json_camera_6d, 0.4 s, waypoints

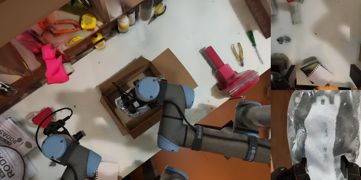R 39 28 980, 0 11 99, -56 -82 9, 53. L -291 239 972, -11 19 98, 82 -54 19, 87. Camera 1373, 0 -12 -99
{"right": {"position": [0.039, 0.028, 0.980], "rotation": [-0.829, 0.556, -0.062, -0.560, -0.823, 0.092], "gripper": 0.053}, "left": {"position": [-0.291, 0.239, 0.972], "rotation": [-0.563, -0.820, 0.099, 0.820, -0.539, 0.194], "gripper": 0.087}}

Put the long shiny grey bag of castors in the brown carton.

{"right": {"position": [0.020, 0.049, 1.128], "rotation": [-0.828, 0.557, -0.062, -0.560, -0.823, 0.094], "gripper": 0.014}, "left": {"position": [-0.291, 0.239, 0.972], "rotation": [-0.563, -0.821, 0.101, 0.820, -0.538, 0.195], "gripper": 0.088}}
